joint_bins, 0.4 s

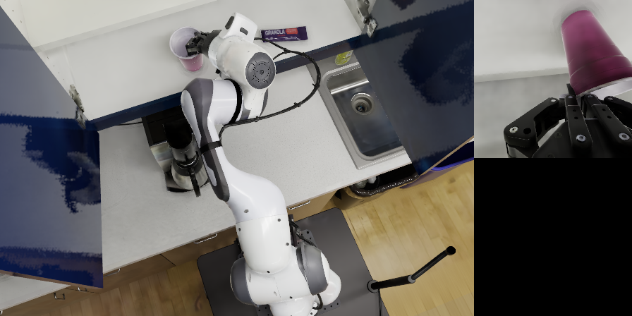R joints -51 -25 42 -100 39 130 -22, 626 69 763, 78 17 -60, -12 99 12, 8. Camera -46 209 1693, 32 -12 -94, -34 -94 0

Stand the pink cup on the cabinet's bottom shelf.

128 130 129 127 128 129 128 1
